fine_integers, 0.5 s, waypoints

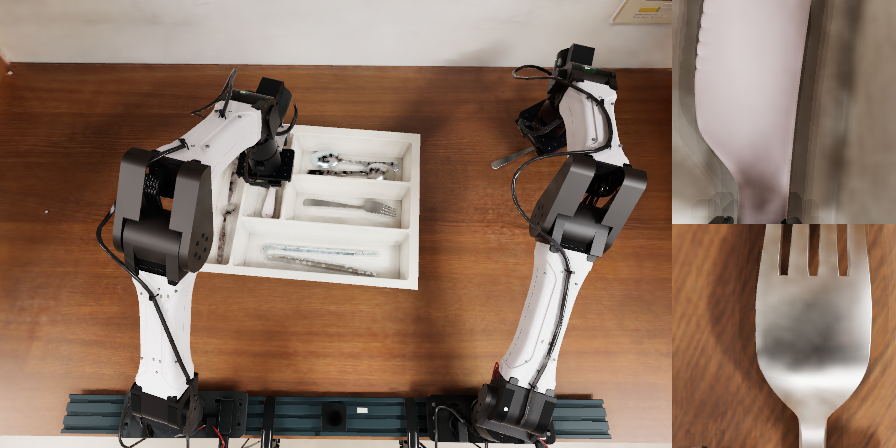R 539 -416 20, 18 -15 -97, -89 -44 -10, 51. L 432 138 23, 2 0 -100, -8 -100 0, 14. Camera 15 2 801, 39 1 -92, 1 -100 0
53881,-41642,2039,26176,-16388,3702,5093,43188,13793,2256,-31380,1208,-333,1421

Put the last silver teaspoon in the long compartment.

53481,-41647,1639,26182,-16250,3499,0,43188,13793,2656,-31368,1225,-437,2526
